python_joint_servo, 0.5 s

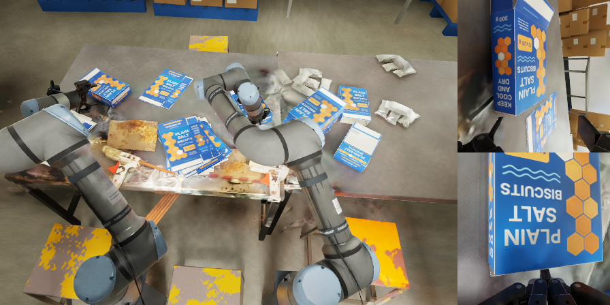R joints -63 -154 -36 -251 -68 178, 739 -189 38, 31 -26 -92, 39 -84 37, 1. L joints -46 -139 -83 -15 34 -37, 805 590 118, 79 -38 -47, 42 -22 88, 88. Camera -113 -49 1037, 56 0 -83, 3 -100 2
right.servo_j([-1.099, -2.681, -0.625, -4.381, -1.190, 3.108])
right.gripper.move(0.001)
left.servo_j([-0.804, -2.423, -1.453, -0.267, 0.594, -0.652])
left.gripper.move(0.088)

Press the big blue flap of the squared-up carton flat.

right.servo_j([-1.100, -2.613, -0.705, -4.369, -1.190, 3.107])
right.gripper.move(0.040)
